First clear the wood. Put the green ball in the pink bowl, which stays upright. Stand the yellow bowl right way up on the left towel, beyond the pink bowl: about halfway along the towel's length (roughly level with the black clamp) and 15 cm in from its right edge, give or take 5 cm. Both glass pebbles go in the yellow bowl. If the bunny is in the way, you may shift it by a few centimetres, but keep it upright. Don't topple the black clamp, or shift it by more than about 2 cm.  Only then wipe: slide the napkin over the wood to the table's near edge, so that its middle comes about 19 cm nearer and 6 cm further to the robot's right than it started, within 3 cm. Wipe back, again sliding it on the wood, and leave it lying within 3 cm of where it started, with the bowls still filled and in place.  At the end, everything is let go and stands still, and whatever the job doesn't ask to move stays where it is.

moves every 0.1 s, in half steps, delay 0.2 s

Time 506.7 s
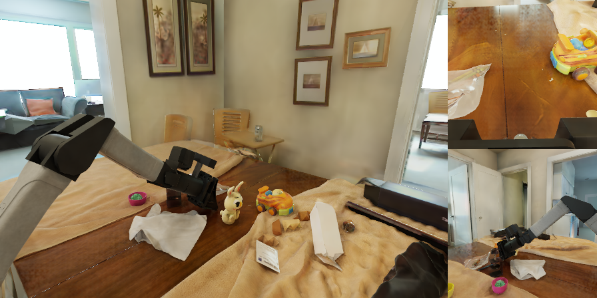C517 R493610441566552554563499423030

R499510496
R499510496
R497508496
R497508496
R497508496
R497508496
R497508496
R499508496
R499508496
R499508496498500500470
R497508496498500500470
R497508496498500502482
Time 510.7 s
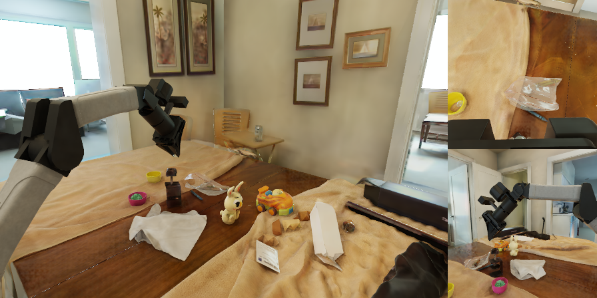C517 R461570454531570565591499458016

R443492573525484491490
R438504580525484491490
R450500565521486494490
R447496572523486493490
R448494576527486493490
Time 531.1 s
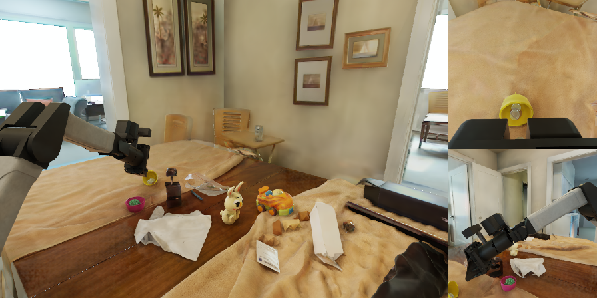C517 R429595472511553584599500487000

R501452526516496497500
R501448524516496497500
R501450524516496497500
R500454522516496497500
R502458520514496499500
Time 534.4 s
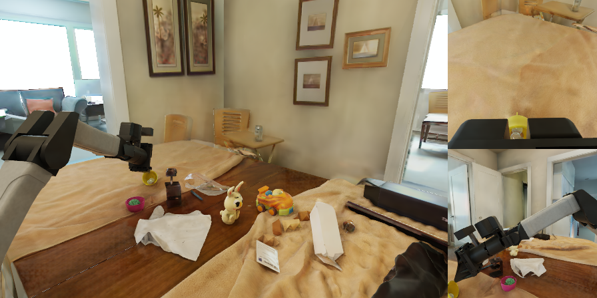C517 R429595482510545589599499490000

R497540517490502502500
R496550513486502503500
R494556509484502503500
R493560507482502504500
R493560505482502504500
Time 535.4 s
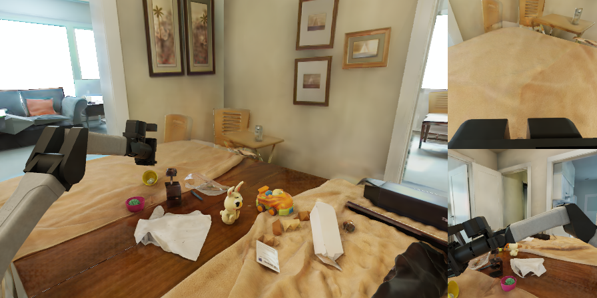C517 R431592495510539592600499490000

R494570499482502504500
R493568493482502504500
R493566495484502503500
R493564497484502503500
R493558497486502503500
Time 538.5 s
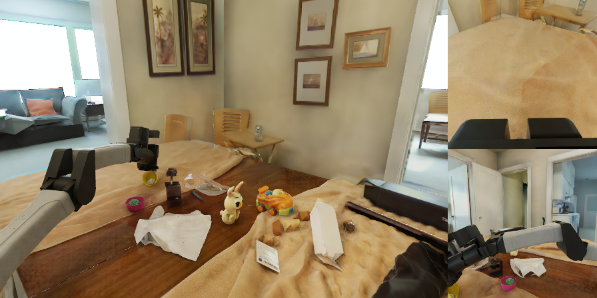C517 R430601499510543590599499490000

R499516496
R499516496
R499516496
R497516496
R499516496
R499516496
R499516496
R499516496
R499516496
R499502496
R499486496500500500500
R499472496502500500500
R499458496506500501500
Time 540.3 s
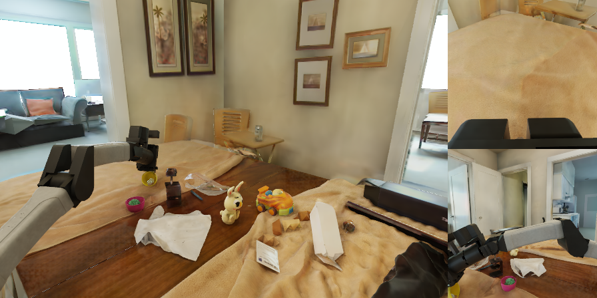C517 R430601497510545589599500489000

R501358496520498496500
R503360504524500495500
R504362511527500495500
R505362505529500494500
R505362493529498494500
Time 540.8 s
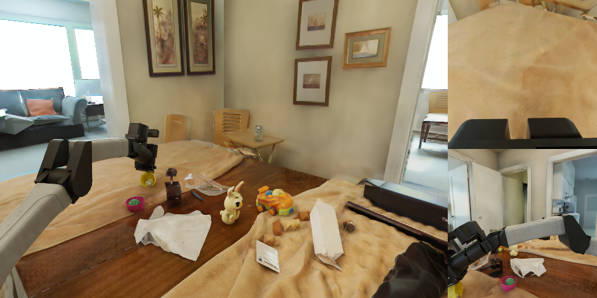C517 R429601493509552585599500489000

R503362483529498494500
R506364489533498493500
R509364496535500493500
R512366498537500493500
R514366497537500493500
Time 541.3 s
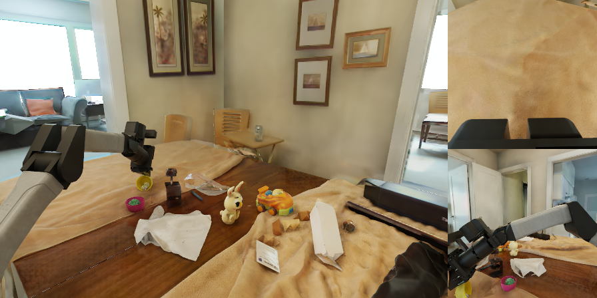C517 R428600484508558581599501489000

R513368495537500493500
R513370495535498493500
R512372498535498493500
R513380505537498493500
R515388513537498493500
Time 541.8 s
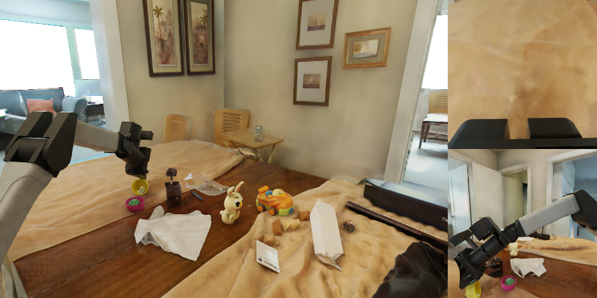C517 R426600475508560579599501489000

R517400525537498493500
R518412531537498493500
R519424533535498493500
R519436533533498493500
R518446529531498492500
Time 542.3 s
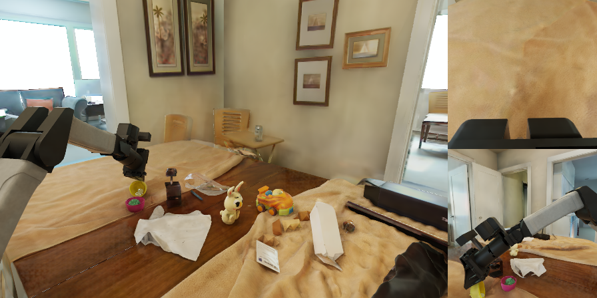C517 R426600473508559581599501489000

R518456529529498492500
R520466527525498493500
R519474523521500494500
R519478523519500494500
R518480521519500494500
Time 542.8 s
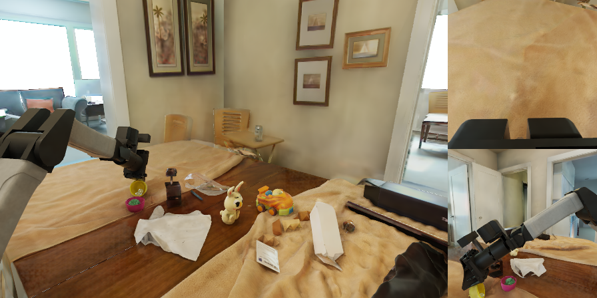C517 R426601474508554584599501489000

R518484521517500495500
R518490519517500495500
R518496519515500495500
R518500519515500495500
R518502517513500495500
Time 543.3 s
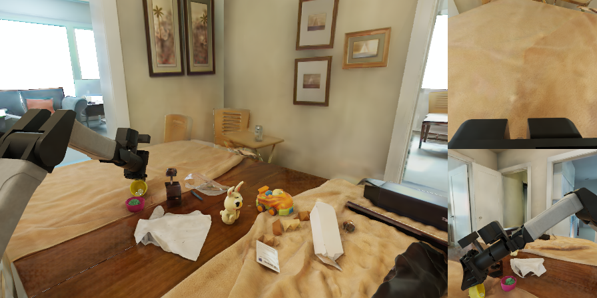C517 R426601475509552585599501490000

R517500515513500495500
R516498511511500496500
R516498511509500496500
R516498511509500496500
R516498511509500496500
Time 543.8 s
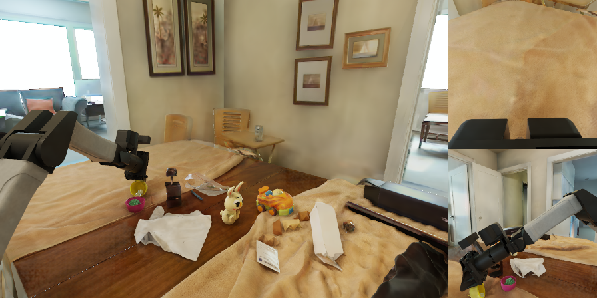C517 R426602476509550586599500490000

R516498511509500496500
R516496509507500496500
R514496507505500497500
R513496504
R511494502
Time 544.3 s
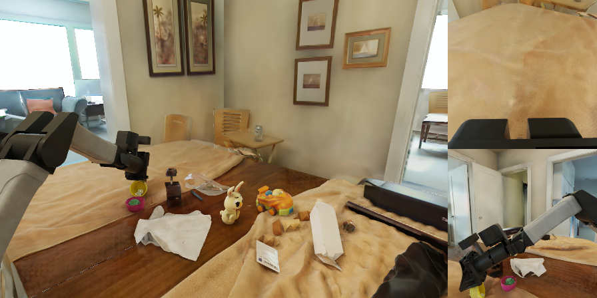C517 R427602477509548587599500489000

R506494501
R504494501
R504494501
R504494501
R504494501
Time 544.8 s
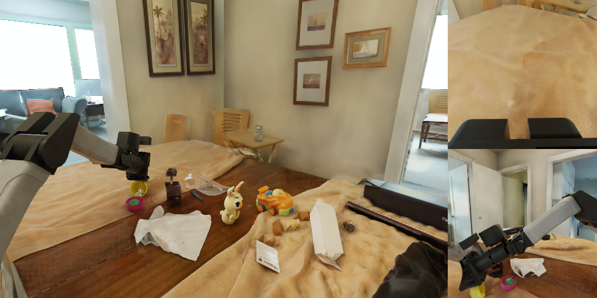C517 R427602477509547588599500490000

R504496501
R504496501
R502496502
R502494502
R500496502
R500496502
R500496502
R500496502
R500496502
R500496502
R500496502
R500496502502500500508
R500496502502500500508
R498496502502500500510
R494496501502498502505
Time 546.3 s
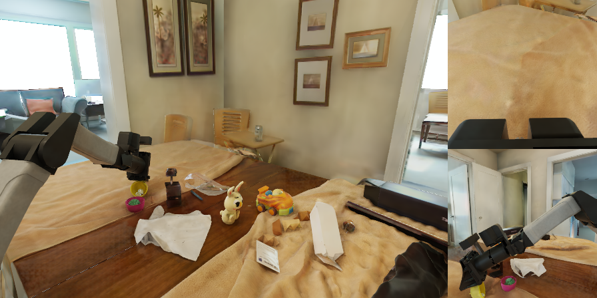C517 R428602477509547588599499490004

R494496501502498502510
R492496502502498502506
R492496502502500502510
R492496502502500502506
R492496502500500502510
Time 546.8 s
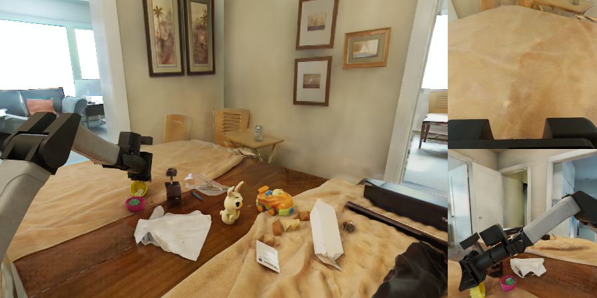C517 R429602477510547588599499489017

R492496502500500500506
R494496501500498500510
R494496501500498500506
R496496501500500500511
R494496501500500500506
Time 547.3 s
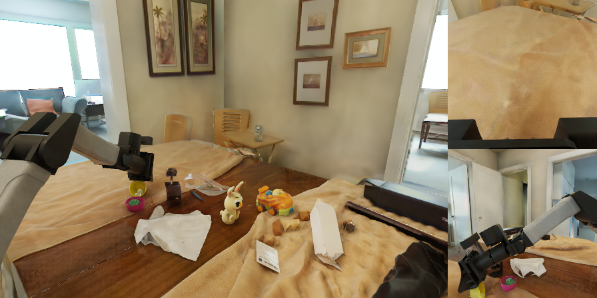C517 R429602477510547588599499489031

R498496500500500500505
R500496500
R500496500
R500496500
R500496500
R500496500
R500496500
R500496500
R498496500
R498496500
R498496500
R498496500
R498496500
R498496500500500500511
R498496500500500500511
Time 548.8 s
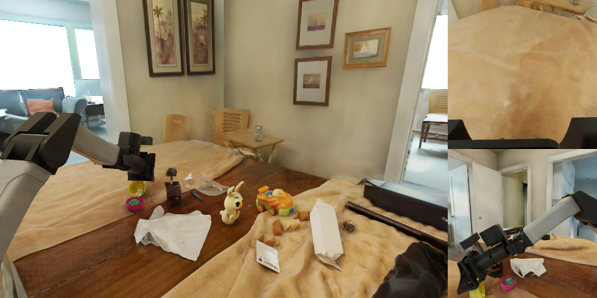C517 R429602477510547588599499489040

R498494500500500500518
R498492500502500500510
R500490502502500500519
R500488502502500500510
R503486504504500499507
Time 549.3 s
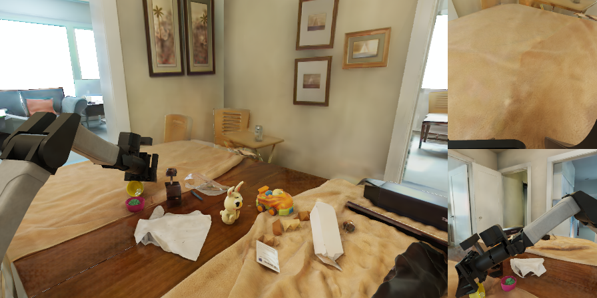C517 R429603477510548587599499490065

R504480509508500500500
R502460512510500500500
R504444511510500498500
R504430511510500498500
R504414511510500498500
R505400513512500498500
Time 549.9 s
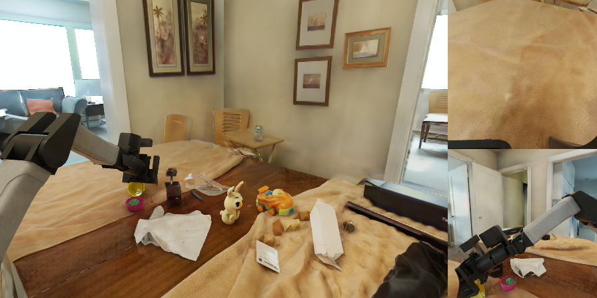C517 R428605475509551586599499490074

R505386513514500497500
R505376513516500497500
R505370513516500497500
R504370511516500497500
R504376509516500497500
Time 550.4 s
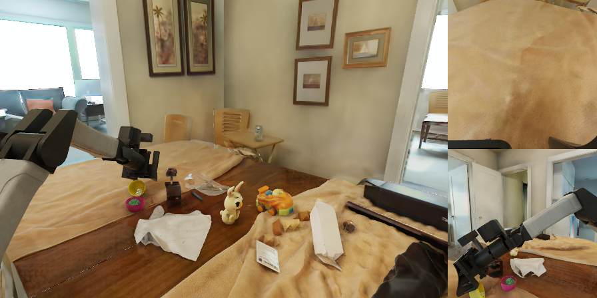C517 R428599475509553584599500490074

R503382505514500497500
R503386505512500498500
R503400505512500498500
R503414504514500497500
R504430501512500498500
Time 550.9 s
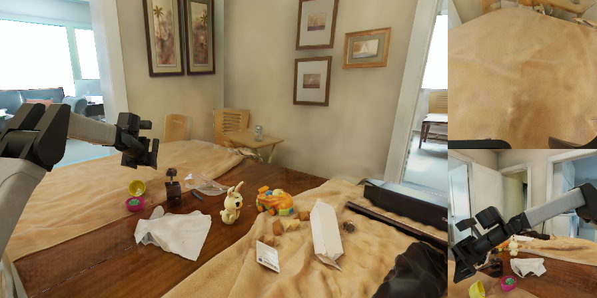C517 R429588476509552585599499490074

R502436502512500498500
R503436504512500498500
R503434505514500497500
R504436507514500497500
R504446507514500497500
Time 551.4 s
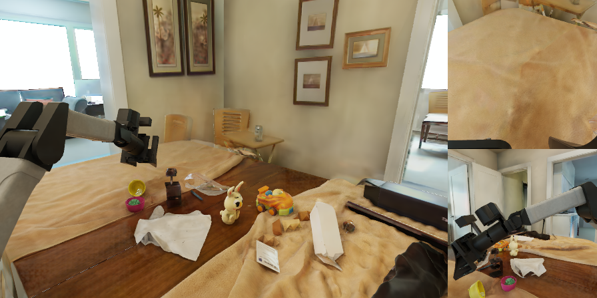C517 R428586476509552585599499490074

R504464507510500498500
R503490505
R503506505
R503512505
R501512504
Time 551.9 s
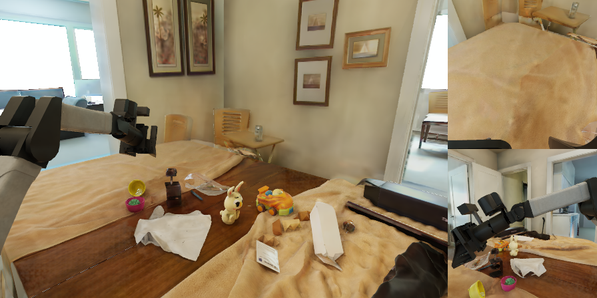C517 R429577477510547588599499490074

R501512504
R499512504
R501514504
R500516502
R500518500
R498518500
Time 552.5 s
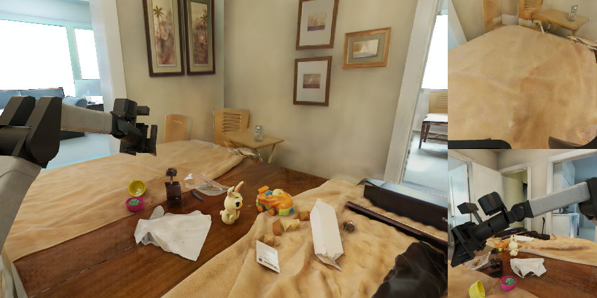C517 R429576477510545589599499490074

R498518498
R500518498
R498518482492498502495
R495516464488498502495
R490514449484496503494
R488496439484494501500
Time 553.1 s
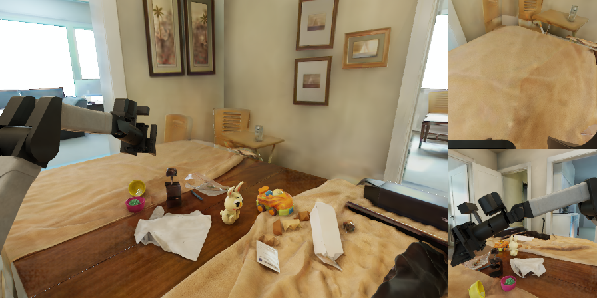C517 R429577477510546588599499490069

R489466433488494500493
R490444431492492500500
R492442428492492500493
R492454428488492500500
R495470424484494501494
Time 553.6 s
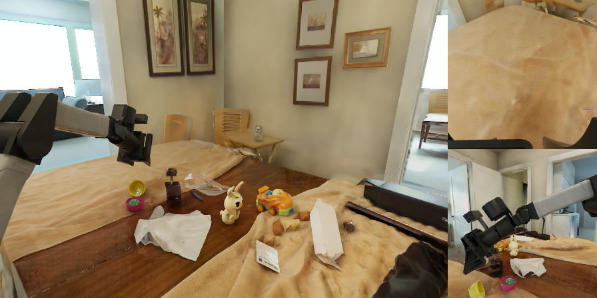C517 R426582468507554584600500492059

R496484419482494500500
R499492423482494500494
R498494429482494500500
R502502447486496501500
R502510457490496500500
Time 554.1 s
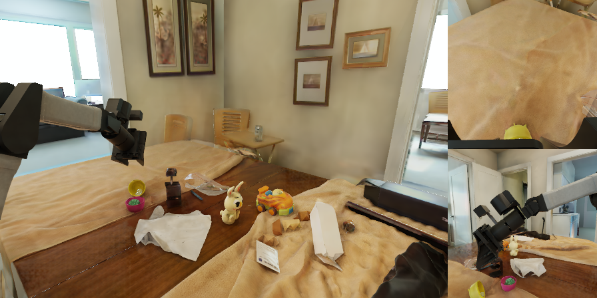C517 R425580459504560580600499496050

R503516463492496500500
R504512469494498499500
R506496480
R508482488
R509480492504498499500
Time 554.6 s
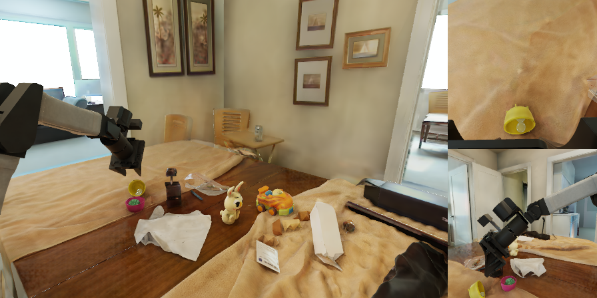C517 R424587454502566575600500497049

R509484492
R509488492
R509494492
R509492492502498500500
R509486494
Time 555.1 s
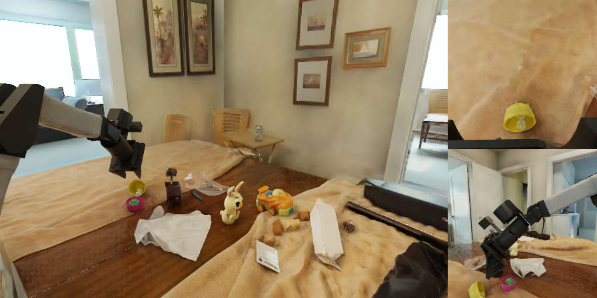C517 R424589453502567575600500498049

R509482496
R509482496
R507482496
R507482496
R507482496
R505482497
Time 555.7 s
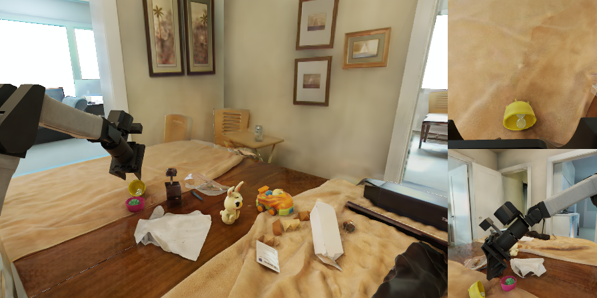C517 R424590453501567574600500498049

R502484498
R498484498
R498484498
R498488498
R498496498
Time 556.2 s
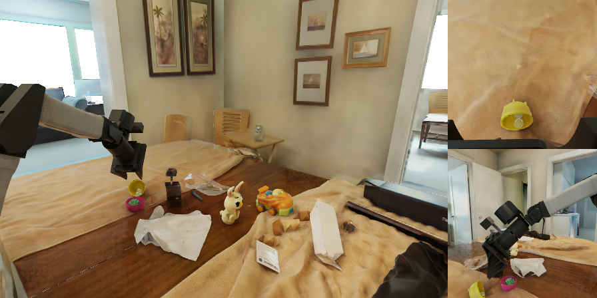C517 R425589453501566575600500499049

hold
R498506498
R498506498
R498506498
R500506498
R498506498
R498506498
R500506498
R500506498
R498520500500500500488
R498538500500500500488
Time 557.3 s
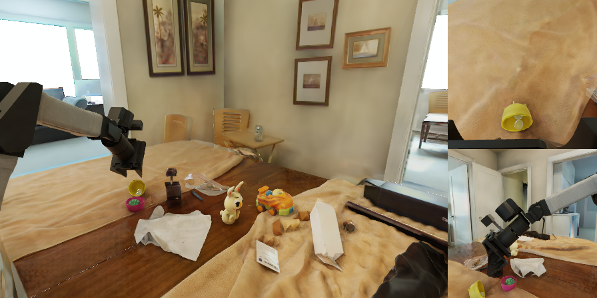C517 R425587453501565576600500499049

R497552505500498500480
R498554511502498500492
R498552521504498499479
R498562523504498499495
R496570521502496500482
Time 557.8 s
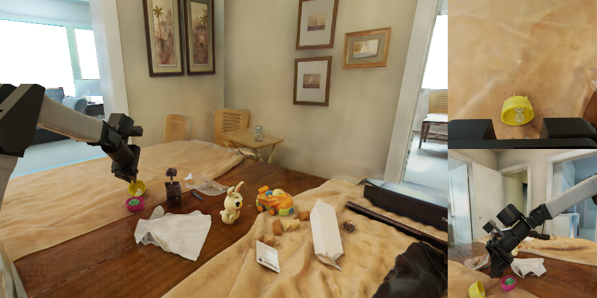C517 R425592451501566575600500499016

R496574519
R496558523
R497540527
R496528531
R497520535
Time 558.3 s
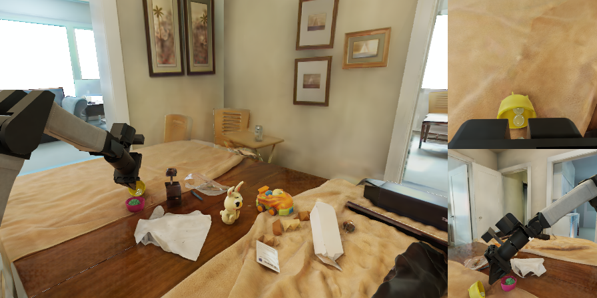C517 R425599452501566575600500499000

R497514535
R495512536
R493512536
R493514534
R492518532
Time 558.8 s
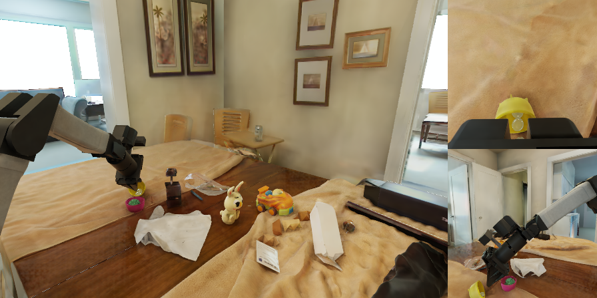C517 R425601455501566575600500499000

R494520530
R493520528
R494520522
R493522516
R495522513
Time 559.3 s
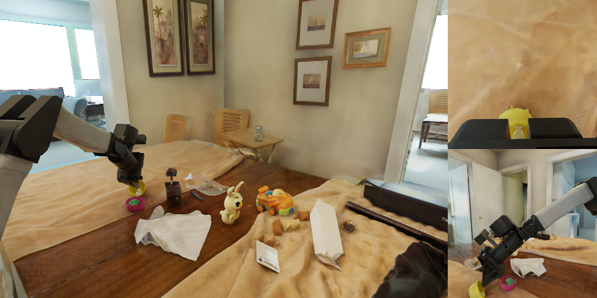C517 R425600458500565576600500500000

R494524511
R494524511
R493522507
R497514505
R501502504
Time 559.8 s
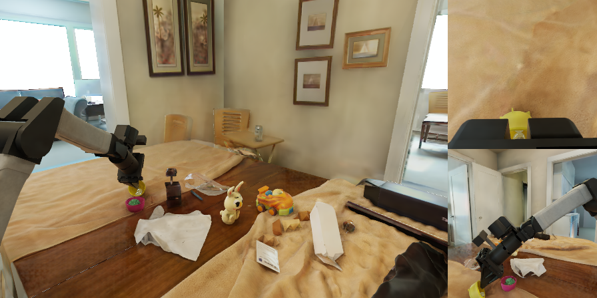C517 R425602459500565576600500500000

R503494505
R505494503
R504496501
hold
hold
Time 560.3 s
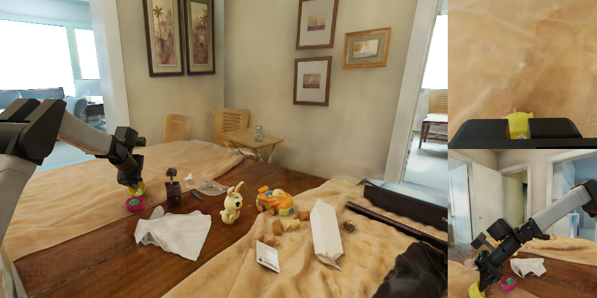C517 R424603460500565576600500501000

R503502504
R502502508
R500502512
R498504513
R496506511
R496508509498500500500
R494510509
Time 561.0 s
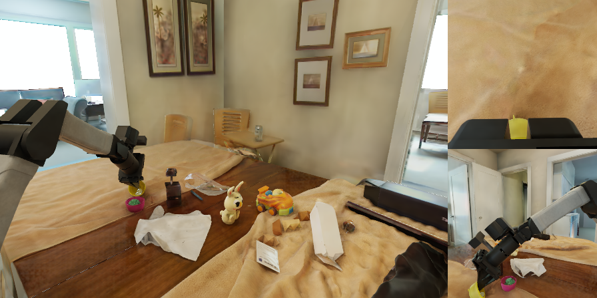C517 R424602462500564577600499501000

R493512507
R493512507498502500500
R495512507
R495512507
R496510511
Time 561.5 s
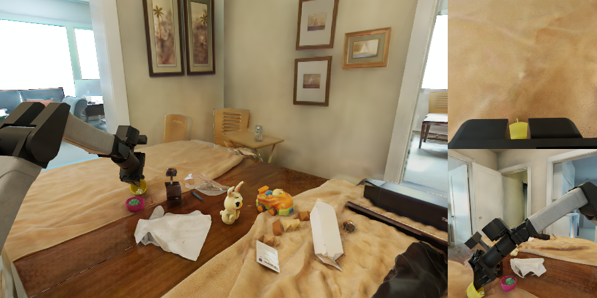C517 R424602465500563578600499501000

R496510509
R495510507
R495512503
R494514501
R492516502495500503500
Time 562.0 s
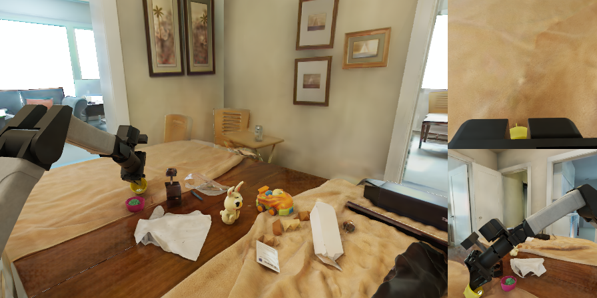C517 R424602469500562579600498501000

R492518502495502503500
R492518502495502503500
R493516504
R493512505
R493512505
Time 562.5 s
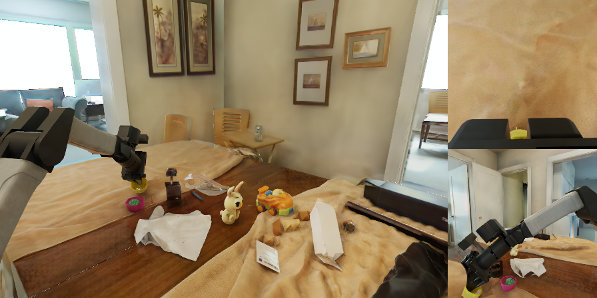C517 R424603471500561579600499501000

R495514503494500501500
R494518501494500501500
R494520499492502502500
R494520499492502502500
R493516497492502502500
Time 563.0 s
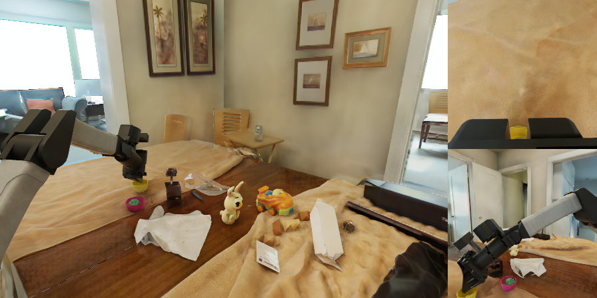C517 R424602474500560580600499501000

R493516495492500502500
R494516491492500502500
R496518491492502502500
R496518489492502502500
R496518489493502504500
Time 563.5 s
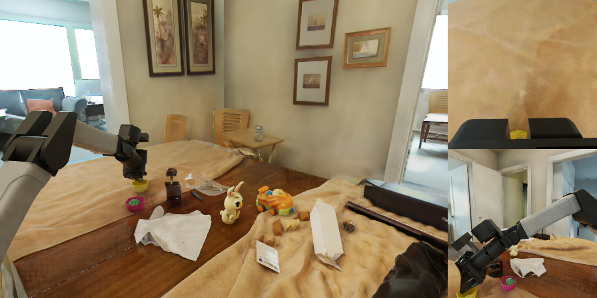C517 R423602475500560580600498501000

R494516491493500504500
R496514493
R497510495
hold
R498494502
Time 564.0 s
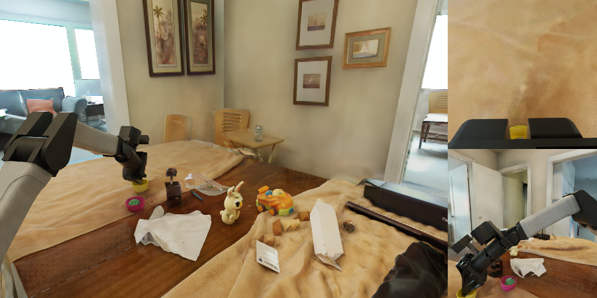C517 R423605473500563578600499500000

R498494502
R498494502
R500494502
R500494502
R500494502
R500494502
R500494502
R500494502
R500480502
R500464502
R500452502
R500444500
R499440496
R500438492
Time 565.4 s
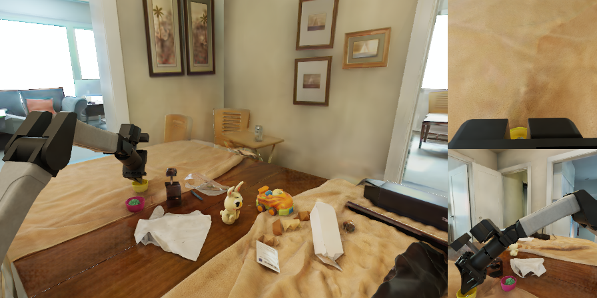C517 R423602474500563578600500500000

R498448490
R498460490
R498468490
R500466492
R500464492510504498518
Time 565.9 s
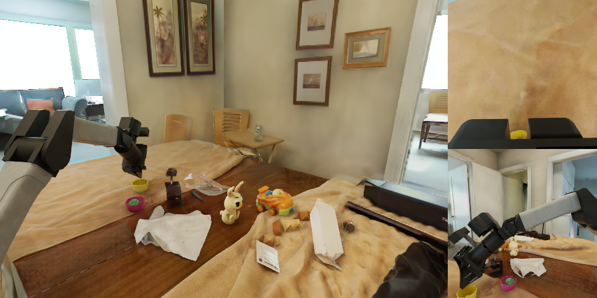C517 R423598474500564577600500500000

R500462492516506499518
R500464490520508498535
R502462498526508497517
R505460505530510496529
R507458507532510496516
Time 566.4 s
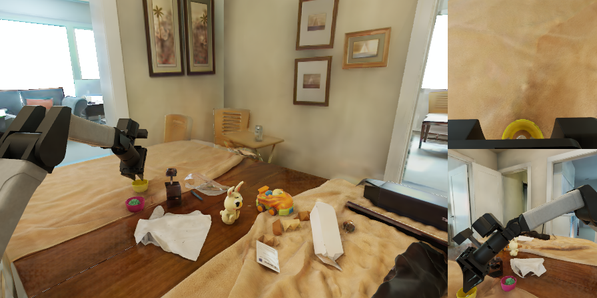C517 R422599471500564577600501499033

R508454511534512497529
R508450511536512497516
R509450513530508496510
R507450515526506497500
R507450515522504496500
